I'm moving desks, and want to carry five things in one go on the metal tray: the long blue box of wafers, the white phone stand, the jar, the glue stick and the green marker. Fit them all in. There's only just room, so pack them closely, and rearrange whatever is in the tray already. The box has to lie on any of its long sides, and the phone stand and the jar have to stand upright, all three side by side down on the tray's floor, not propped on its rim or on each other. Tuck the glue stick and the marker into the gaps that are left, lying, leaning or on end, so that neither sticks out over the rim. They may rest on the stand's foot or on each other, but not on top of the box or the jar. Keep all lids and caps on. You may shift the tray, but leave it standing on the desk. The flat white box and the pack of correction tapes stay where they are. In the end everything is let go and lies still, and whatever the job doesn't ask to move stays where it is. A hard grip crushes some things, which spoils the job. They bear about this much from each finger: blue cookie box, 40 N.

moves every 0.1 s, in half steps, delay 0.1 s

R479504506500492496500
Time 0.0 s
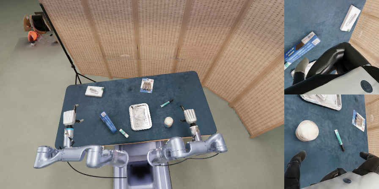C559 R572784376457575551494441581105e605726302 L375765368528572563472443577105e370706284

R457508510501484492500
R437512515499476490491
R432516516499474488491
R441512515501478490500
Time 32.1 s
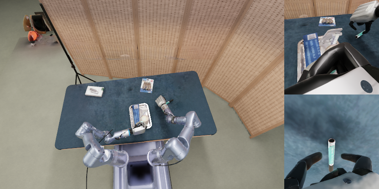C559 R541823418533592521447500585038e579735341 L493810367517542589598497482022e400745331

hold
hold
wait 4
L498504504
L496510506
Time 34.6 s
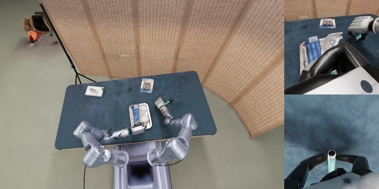C559 R540832418535591522447500585014e575743340 L491802366518542589598497481032e397741331

R500500500500500500504 L500500500
L499490494
L496484500
L498500504
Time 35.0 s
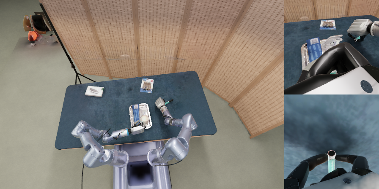C559 R540832418535591522447500585014e575743340 L491802365518542589598497482032e395739331

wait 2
R502502500500500500507 L485488493
R502504500500500500507 L471478481
R502504500 L458468472
R502506498 L451462468
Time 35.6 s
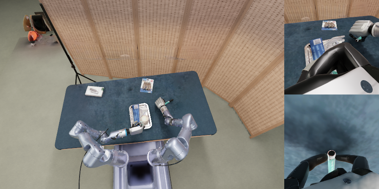C559 R540832419534591523447499585015e575743339 L487799363518542589598497482032e392736330

R502506498 L462472477
R502506496498500500490 L462472475
R500506496498500500489 L455466468
R500506496 L460470472
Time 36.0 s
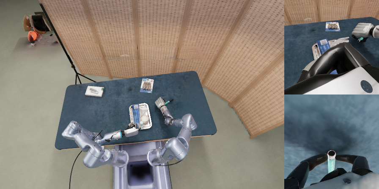C559 R541832419534591523447499585014e575743339 L477791357518542589598497482032e385728325

R500504496 L460470474
R500504496 L454464470
R500504496498500500504 L458468472
R500504496 L458468472
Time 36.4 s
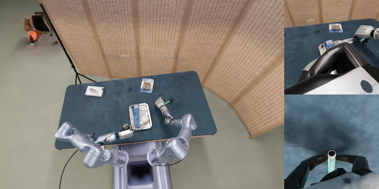C559 R541832419535591523447499585014e575743339 L469785351518542589598497482032e380719321

R500504496 L454464470
R500504496 L460470472
R500482496 L458468470
R500460496 L451460466
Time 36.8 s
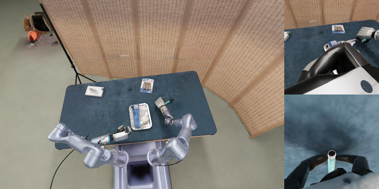C559 R541832418535591521447500585014e576741340 L460779345518542589598497482033e377710316

R500448502 L456464470
R497446506 L466474477
R497466506 L483486488
R496484506 L494494496
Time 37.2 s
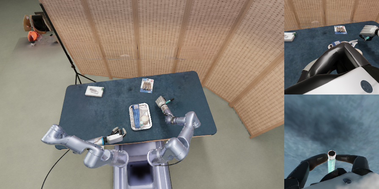C559 R541823418535591521447500585014e579736341 L453773341518542589598497482033e376703312

R498494504
R496496502
R496494504
R496494504
R498496502
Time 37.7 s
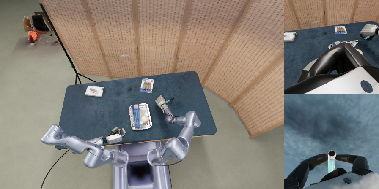C559 R541823418535591521447500585014e579735341 L453773341518542589598497482033e376703311

hold
hold
hold
R492476499
R484454499498496500500
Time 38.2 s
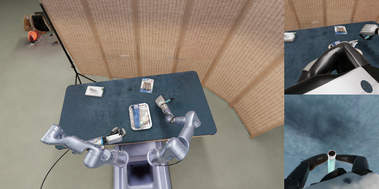C559 R541822418535591521447500585014e579733342 L453773341518542589598497482033e376703311

R458456498494484497500
R440470495490474495500
R443484491490478495500
R447488491490478495500
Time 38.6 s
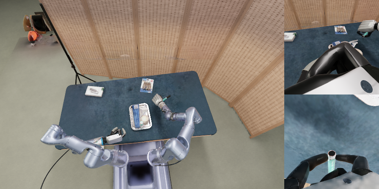C559 R531814417534591522437506577014e577725345 L453773341518542589598497482033e376703311

R437488491490474495500
R440488493490476495500
R442488495490478495500
R436486495490476495500
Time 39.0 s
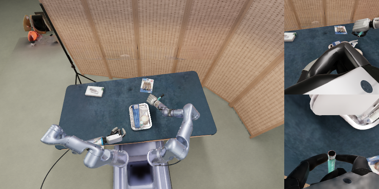C559 R518812416534592521425513565014e572719349 L453773341518542589598497482033e376703311

R440488493490478495500
R441486491490478495500
R437486487488474495500
R445488487490478495500
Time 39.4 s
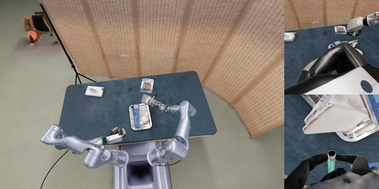C559 R505810413533592520415520549014e566715352 L453773341518542589598497482033e376703311

R450488480490476495500
R442488469488470495500
R456490476490478495500
R464490473490478495500
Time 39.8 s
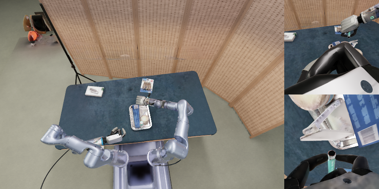C559 R496807409533592520409525534014e562714353 L453773341518542589598497482033e376703311

R463490463487470493500
R456488450485464493500
R458488446484464495500
R465488441485466493500e480510504
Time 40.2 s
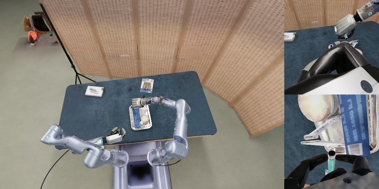C559 R488804400533592519406533508014e558714354 L453773341518542589598497482033e376703311

R467488437483466492500
R467488437485464493500
R467488435483466492500
R469488439486470495500
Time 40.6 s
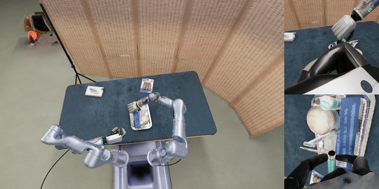C559 R482802389534592518408537484014e553715355 L453773341518542589598497482033e376703311

R471488443488474495500
R473490443492486497500
R471490443
R478508450
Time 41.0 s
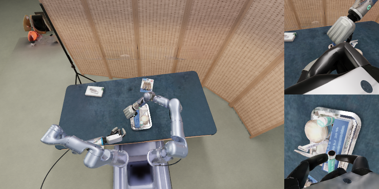C559 R476800377534593516413537469014e548714356 L453773341518542589598497482033e376703311

R480526456
R490548473
R495554488
R502544498
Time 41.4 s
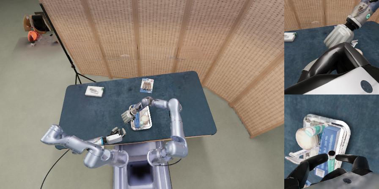C559 R472805370533593517413537468014e547715356 L453773341518542589598497482033e376703311

R504536500
R504534500
R504532498
R502526498
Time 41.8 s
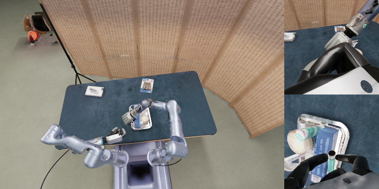C559 R473813370534593517413537468014e546720356 L453773341518542589598497482033e376703311

R502520498
R504518500
R506518501
R506520501
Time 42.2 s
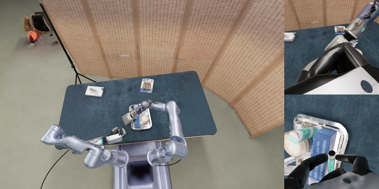C559 R473816370533593517413537468014e546723355 L453773341518542589598497482033e376703311

R506518499
R506514499
R504508500
R502504500
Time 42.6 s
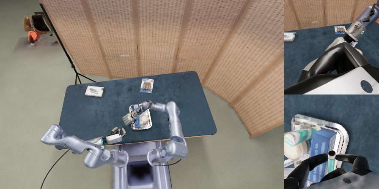C559 R473818370534593517413537468014e546724355 L453773341518542589598497482033e376703311

R502504498
R502504498
hold
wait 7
R500500500500500500522
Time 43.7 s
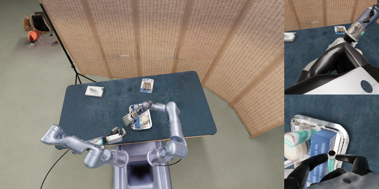C559 R474818370534593516413537468014e546725355 L453773341518542589598497482033e376703311

R500500500500500500522
R500498500500500500511
hold
hold
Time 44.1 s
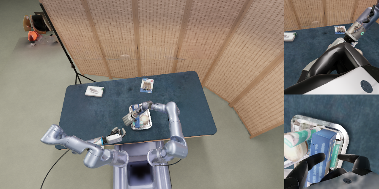C559 R474818370534593516413537468025e546724355 L453773341518542589598497482033e376703311

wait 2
R502474500
R504450500
R522422506
R540408505
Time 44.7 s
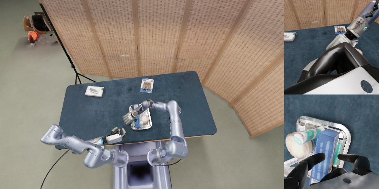C559 R476810370534593516413537468025e550718355 L453773341518542589598497482033e376703311

R553406509
R561410509
R549430508
R536450507
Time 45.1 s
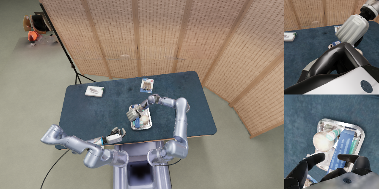C559 R485794371534593516413537468025e558707354 L453773341518542589598497482033e376703311

R518474502
R506490501
hold
hold
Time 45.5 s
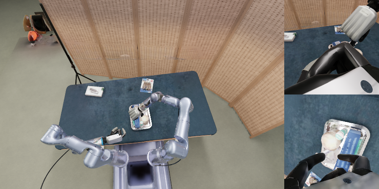C559 R489790372534593516413538468025e562703352 L453773341518542589598497482033e376703311

hold
hold
hold
hold
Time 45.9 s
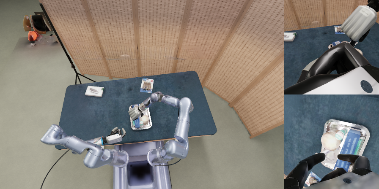C559 R488790372534593516413537468025e562703352 L453773341518542589598497482033e376703311

hold
hold
hold
hold
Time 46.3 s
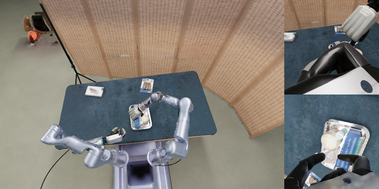C559 R488790372534593516413537468025e562703352 L453773341518542589598497482033e376703311

hold
hold
hold
hold
